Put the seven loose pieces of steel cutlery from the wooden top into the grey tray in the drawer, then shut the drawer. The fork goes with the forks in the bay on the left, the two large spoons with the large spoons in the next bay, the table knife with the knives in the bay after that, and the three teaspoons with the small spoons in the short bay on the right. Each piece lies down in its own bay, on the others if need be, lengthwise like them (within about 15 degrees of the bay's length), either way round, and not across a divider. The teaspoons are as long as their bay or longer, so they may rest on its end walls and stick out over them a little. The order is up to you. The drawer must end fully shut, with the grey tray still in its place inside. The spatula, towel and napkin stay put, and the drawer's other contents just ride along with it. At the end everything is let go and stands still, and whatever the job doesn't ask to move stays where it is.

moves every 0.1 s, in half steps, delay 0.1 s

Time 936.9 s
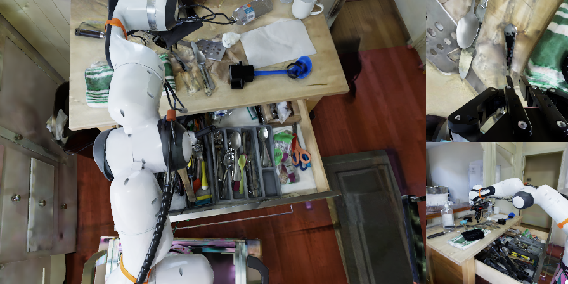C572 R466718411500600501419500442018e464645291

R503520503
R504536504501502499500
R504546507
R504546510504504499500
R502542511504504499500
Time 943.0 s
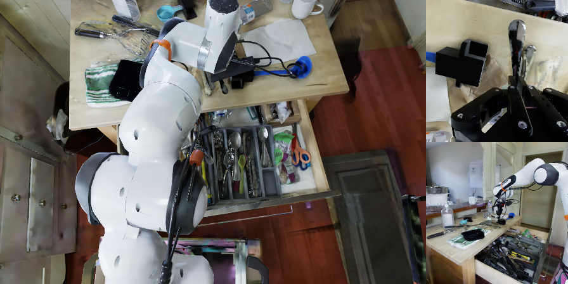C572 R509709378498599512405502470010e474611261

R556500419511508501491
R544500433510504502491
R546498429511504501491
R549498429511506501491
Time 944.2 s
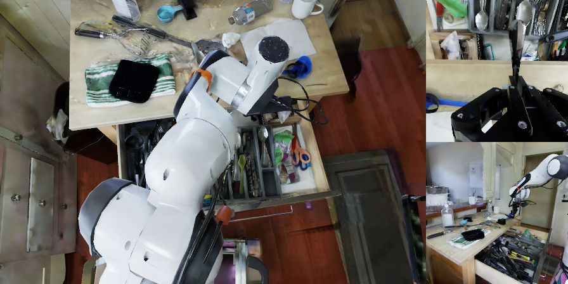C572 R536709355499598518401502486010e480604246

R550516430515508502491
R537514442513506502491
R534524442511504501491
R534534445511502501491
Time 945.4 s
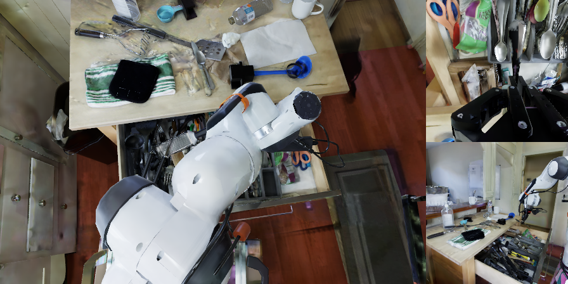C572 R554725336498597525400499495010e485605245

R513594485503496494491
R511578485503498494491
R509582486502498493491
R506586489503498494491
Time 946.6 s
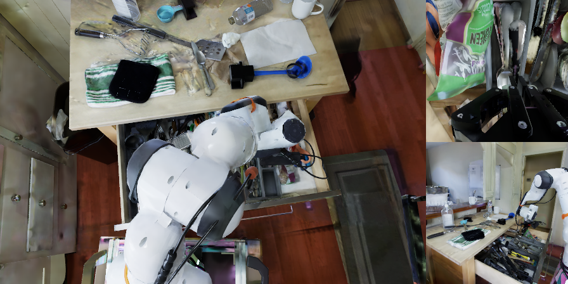C572 R554760334496597525400498495010e491617266

R515528489502498493491
R513520488502498493491
R513518485503498492491
R512518484502498490491
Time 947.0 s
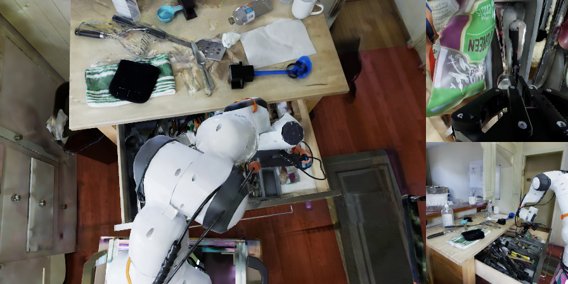C572 R555764334496597525400498495010e493620268

R511520482500498492491
R509520481500498492491
R509518483502498493491
R511512485502498493491
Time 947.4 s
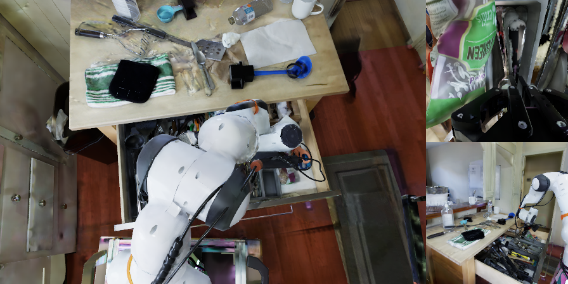C572 R555766333497597526400498495010e494621269

R511506485502498493491
R510500488500498492491
R509498489500498492491
R509498489500498492491
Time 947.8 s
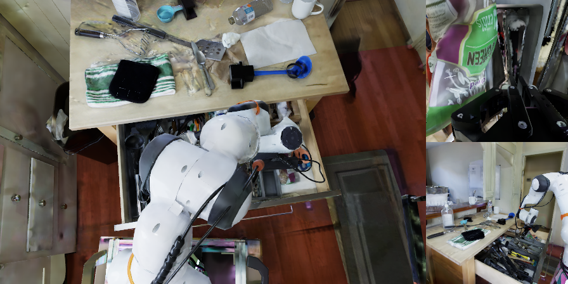C572 R555768333496597526400498494010e495622269

R508500488500498492491
R505500487500498494491
R499502487
R498500489
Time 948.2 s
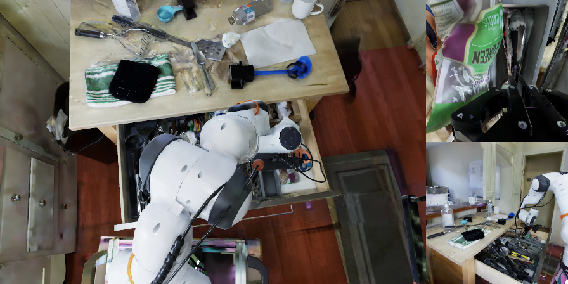C572 R557768332499597526400501494010e495622269

R498498491
R497496497
R497494500
R497494500
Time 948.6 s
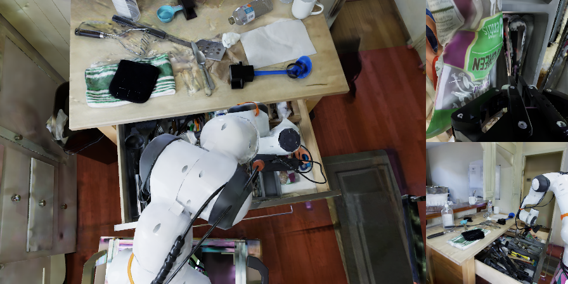C572 R557768331500597526400501493010e495622269

R499494501
R497494500
R497494500
R497496500
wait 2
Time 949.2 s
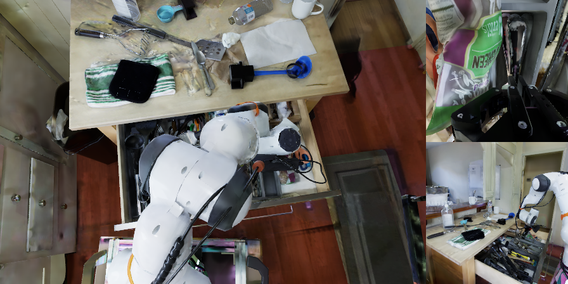C572 R556767331500596526400501493010e495621269

hold
hold
R500502500500500500514
R500502500500500500509
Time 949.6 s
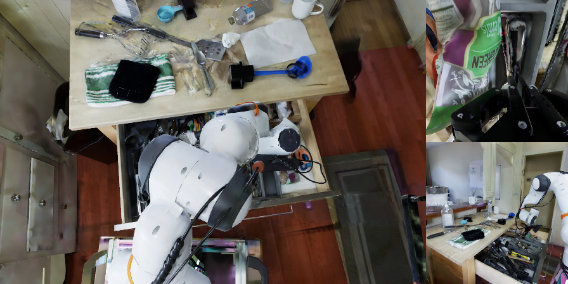C572 R556767331500596526400501493010e495621269

R500502500500500500509
hold
hold
hold
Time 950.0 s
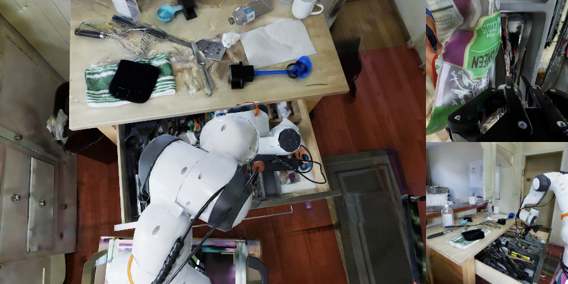C572 R556767331500596526400501493018e494621268

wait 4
R500452500
R500404500
R500358500
R489328497
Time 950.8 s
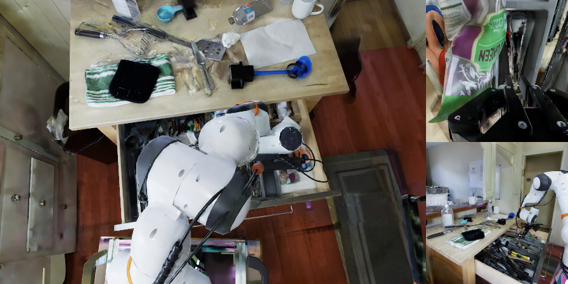C572 R558762332501596526400503493018e493619266

R478320496496500504500
R471322492491496505500
R457334504488494505500
R448344515484492503500
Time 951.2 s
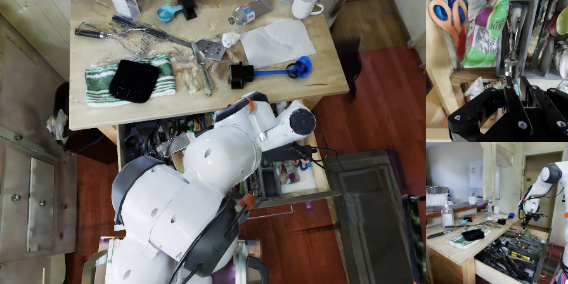C572 R558736334501597526401504490018e487608252

R430366542483492502500
R420386564482492501500
R423424573480494499500
R431458573482496498500
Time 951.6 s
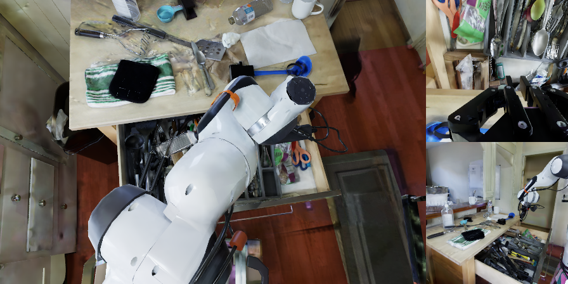C572 R547716340498598521401502483018e483603241

R441480569480496496500
R465496551482500495500
R471504554483500494500
R467510559483498494500
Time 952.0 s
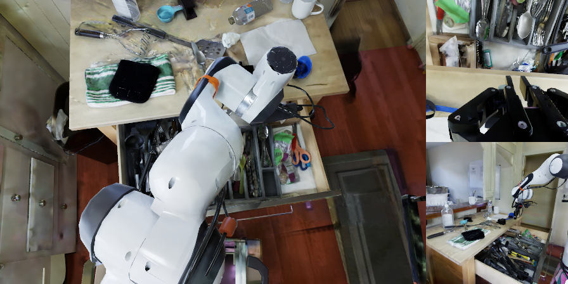C572 R536711350497598517402500479018e481604244

R459512567482498495500
R466510558483498494500
R464512562483500494500
R463514563482498492500
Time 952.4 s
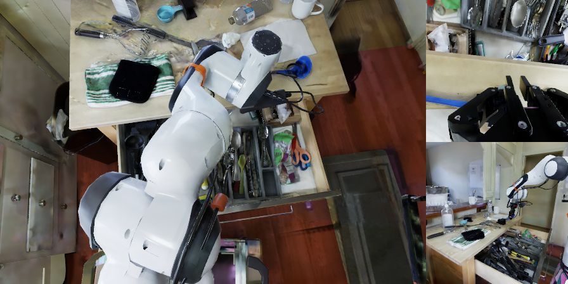C572 R527712360496599513403500475018e479606251

R457514569482498492500
R467512559485500492500
R466512563485500492500
R463512566483498491500
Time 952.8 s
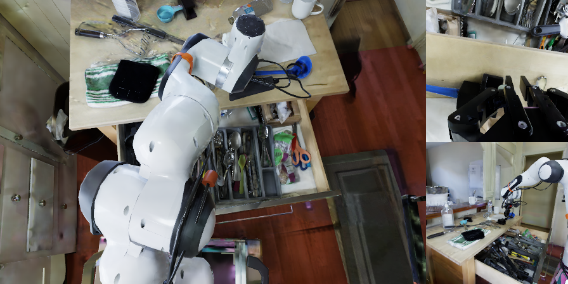C572 R520713367496599510404499472018e477609257

R455512573482498492500
R464512562485500492500
R464514565486500491500
R461516568488502492500
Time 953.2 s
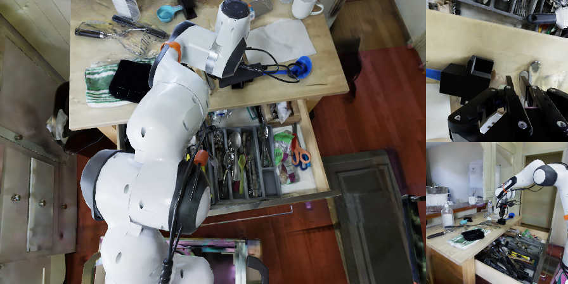C572 R512714376497600506405499468018e475613264

R456514570488502492500
R462514562489504494500
R465514559490504492500
R471514554492506494500
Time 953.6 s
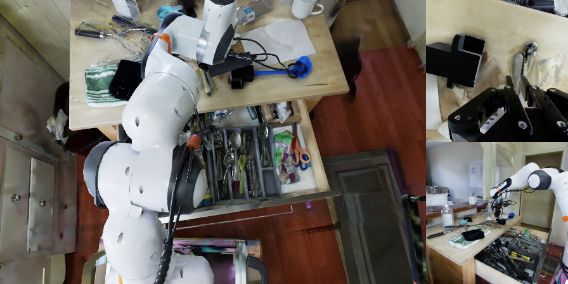C572 R505715384497600503406499467018e473618271

R474512548492506494500
R477512540493506495500
R480512534493506495500
R483510529493506495500
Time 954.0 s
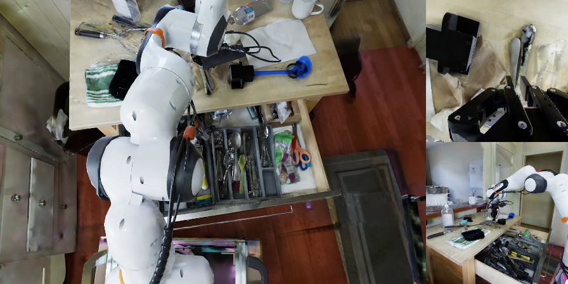C572 R500716391498600503406499466018e472623275

R485510525493508495500
R485510522493508495500
R486510521493506495500
R485510519493506495500
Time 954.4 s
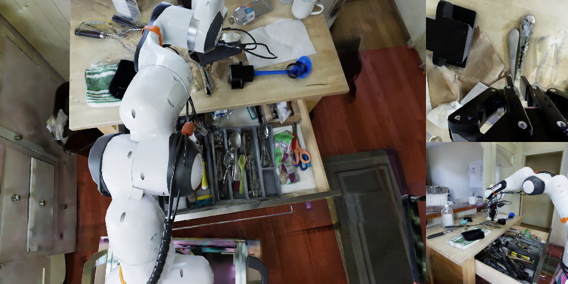C572 R498716393499600503406499467018e472625277

R488510516494506497500
R492510512494506497500
R495510507494506497500
R498508504493506495500
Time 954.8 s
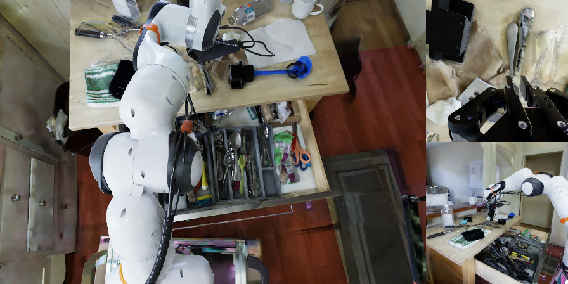C572 R497716395498600503406499466018e471626279

R497508503493506495500
R497508503493506495500
R500508503496506496500
R503506503496504496500
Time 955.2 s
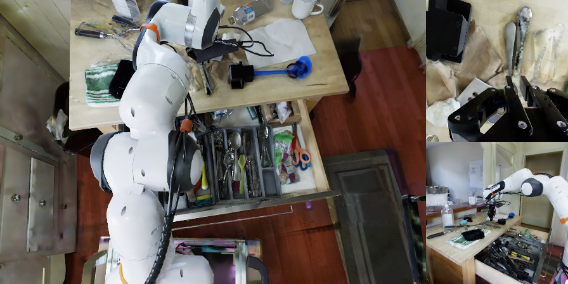C572 R496717396498600501405499468018e471627280

R506504500
R507500499
R507498499
R504496499
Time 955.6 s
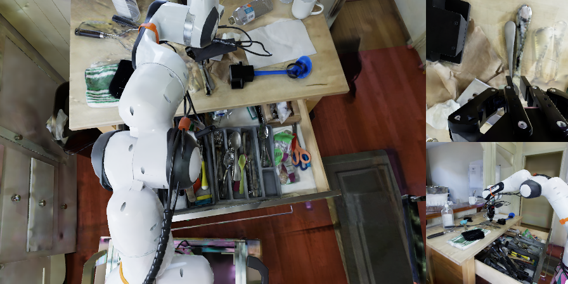C572 R496718396500600500405500469018e471629281

R503496497
hold
hold
hold
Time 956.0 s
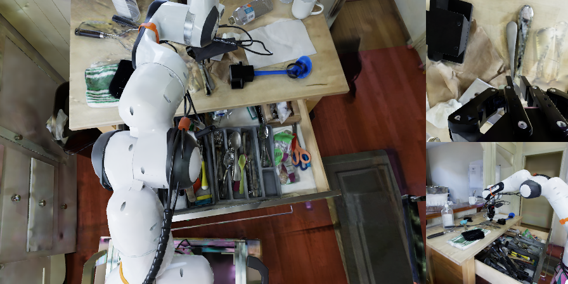C572 R497717396500600500405500469018e471629281

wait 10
R497518497
R497534497500498500500
R496544498
R498546504
R499542511504496499500
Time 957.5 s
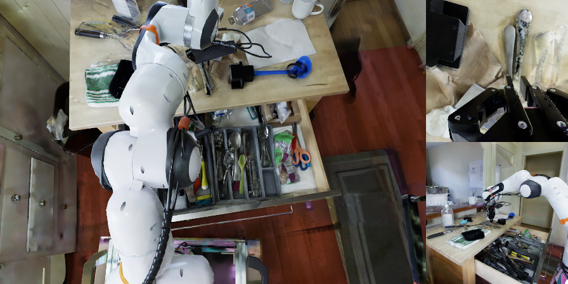C572 R496720394500600498405499469018e470629281

R502538514506496500500
R503534516507496499500
R505532517507496499500
R505530517507494499500
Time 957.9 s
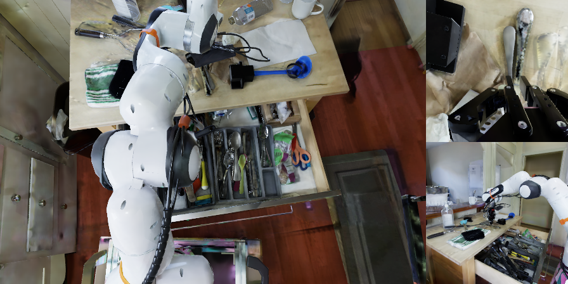C572 R496725394500600497405499469018e470630282

R505530517506494500500
R503526519506494500500
R503520519506496500500
R503514519506496500500
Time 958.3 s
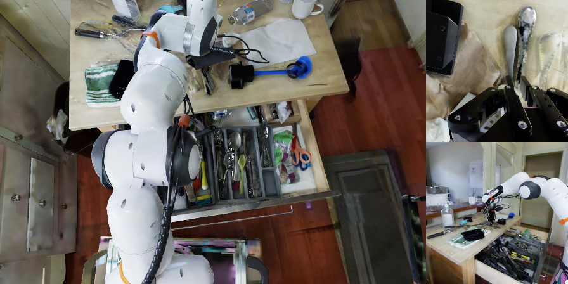C572 R495727394500600497405499469018e470630282

R505512517506496500500
R506510519508496500500
R506510519508496500500
R503510516506496500500
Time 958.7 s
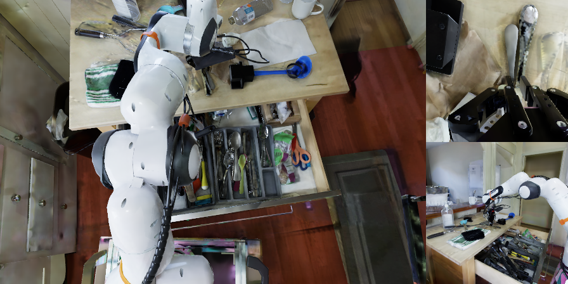C572 R496728395501600499405501468018e470631282

R500508508
R500506506
R498502504
hold
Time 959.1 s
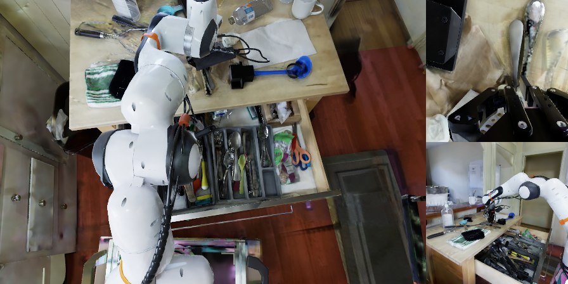C572 R496728396501600500406501467018e470631283

R499502501500500503482
R499502501500500503482
R500502500500500500485
R500502500500500500493
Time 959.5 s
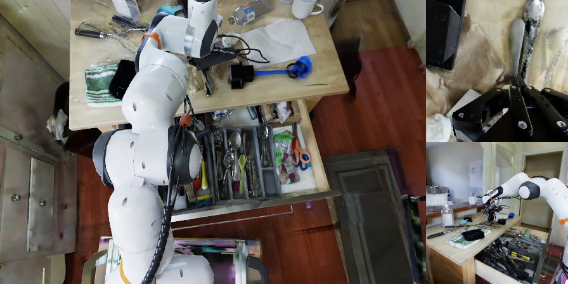C572 R496728396500600500406500467007e470631282

R500502500500500500494
R500502500500500500494
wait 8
R503456497
R507410493
R530382470500502500494
R551362440501504501494
R568386414501508501494
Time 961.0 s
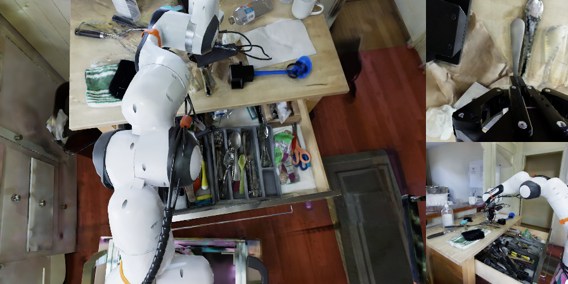C572 R498722397500600502406501467007e471629281

R574420397501508501494
R568452387501508501494
R544474409
R541482414503504500494
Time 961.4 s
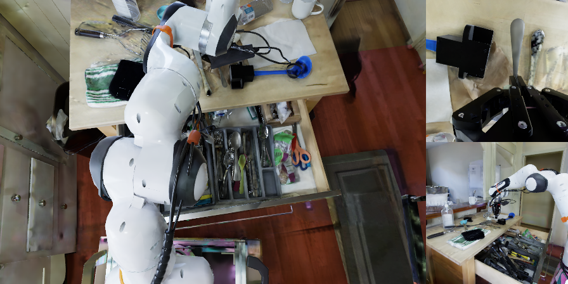C572 R509711388498600505404500471007e474620273

R545482416504506499494
R555482409507506499494
R546478423504504499494
R546476417506504500494
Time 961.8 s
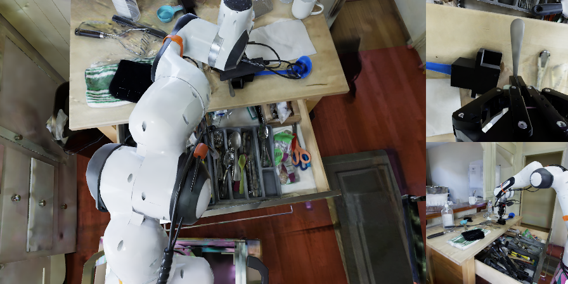C572 R518712378498600508403500475007e476614265

R548476416507506499494
R555478412507506499494
R542478424506506500494
R543478423506504500494
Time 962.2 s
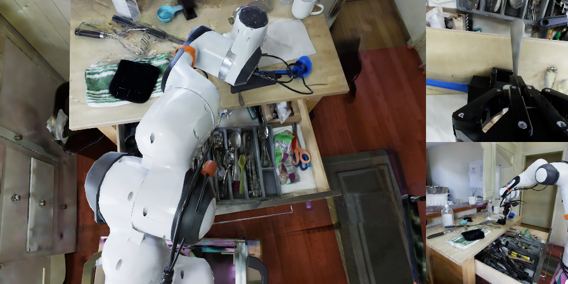C572 R525712370498599510402500478007e478611260

R545478421506506500494
R554480416508506500494
R542480427506504500494
R543484426507504502494
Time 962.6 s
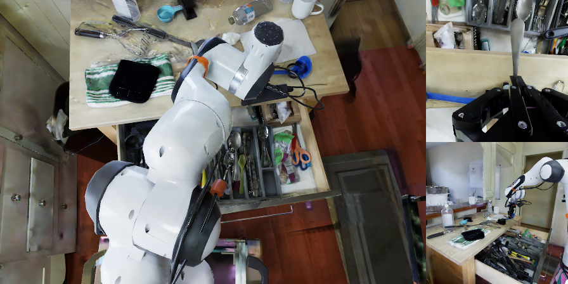C572 R533712361498599513402501481007e480608254

R543488426507506502494
R549494420510506502494
R536492435508506503494
R534502437508506503494
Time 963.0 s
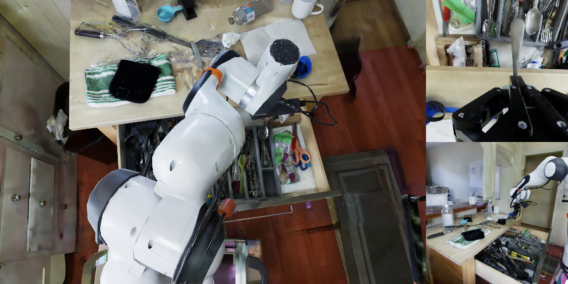C572 R542713352499599516401501485007e482606249

R533510438510506505494
R540522434511506503494
R529514446510504505494
R525526450508504503494
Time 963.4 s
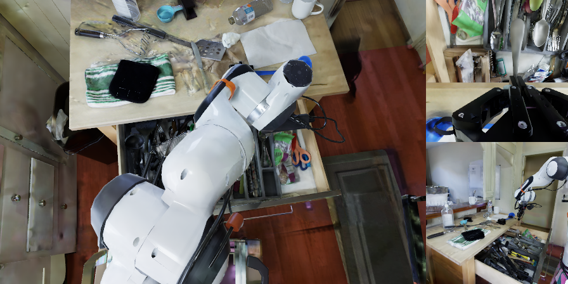C572 R549717344499598519401501488007e483605246

R520536457508504503494
R523552457507502502494
R519540467
R517552474
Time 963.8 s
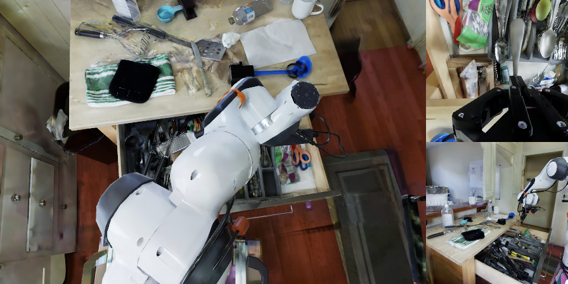C572 R554725337498598522401501490007e485605247

R512562484
R510576488
R509560492
R507564496
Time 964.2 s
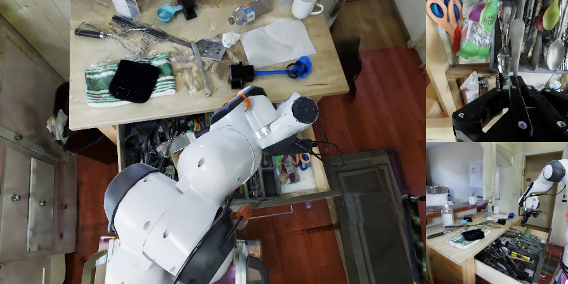C572 R556734334498597522400500490007e486607251

R503568503
R503576506
R503558506
R503560506
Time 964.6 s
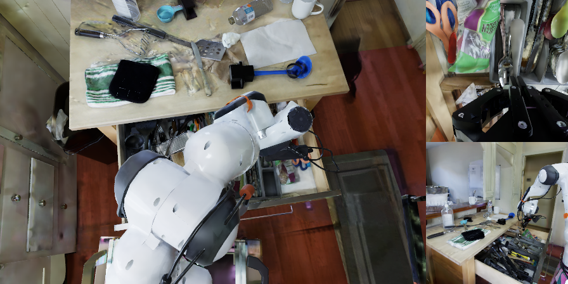C572 R556746333498598522400500490007e488611258

R504554510
R505550514
R506546516
R508538517
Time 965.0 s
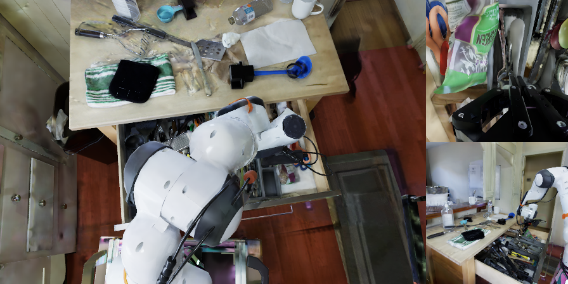C572 R555757332498598521400500490007e490616264

R509520519
R509512516
R508506515
R508504512
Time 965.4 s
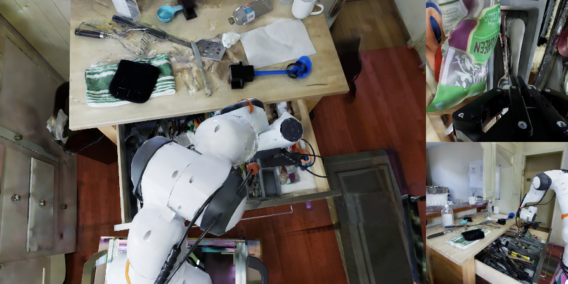C572 R556763332498598521400500490007e492619267

R507504510
R507504510
R507504510
R505502512
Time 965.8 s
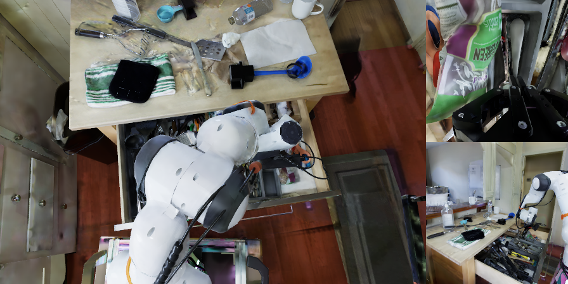C572 R556765331498598521400500490007e493620268

R505498514
R505492514
R505488517
R505486517
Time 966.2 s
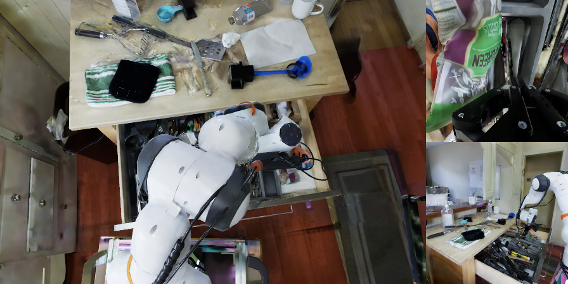C572 R556767330498598521401500490007e494621269

R505486517
R505486517
R503488516
R501490510
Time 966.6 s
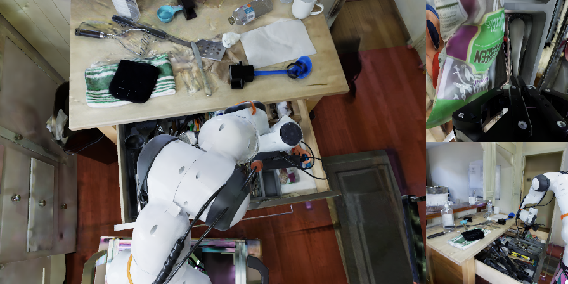C572 R557766332499598522401501490007e494621269

R498494504
R497496500
R496498498
R496498498
R496498498
R496498498
R496498498
R496498498
R496498498
R496498498
R496498498
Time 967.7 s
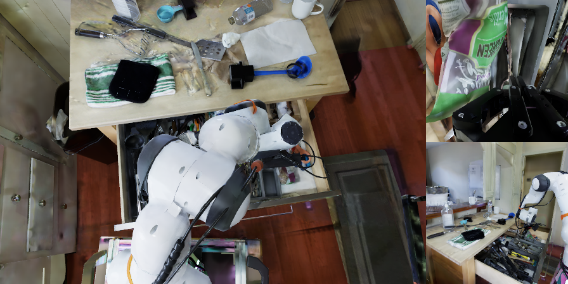C572 R557766332499597523401501490007e494621269

R499496499
hold
hold
hold
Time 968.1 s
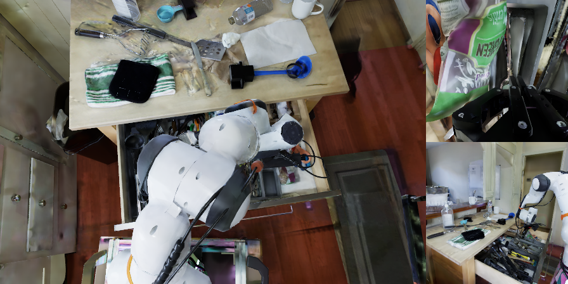C572 R557765333498597523401500490007e494621269

hold
R497502497
R497502497
R497502497500500500514
R499500499500500500512
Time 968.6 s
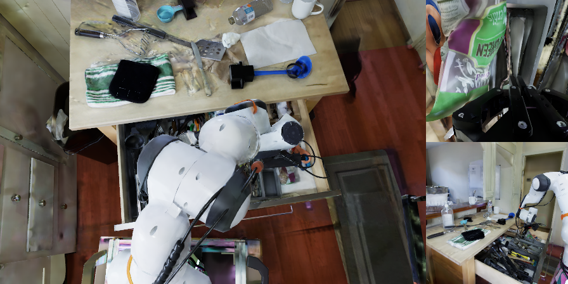C572 R557765332498597523401500490007e494621268

R500500500500500500511
hold
hold
hold
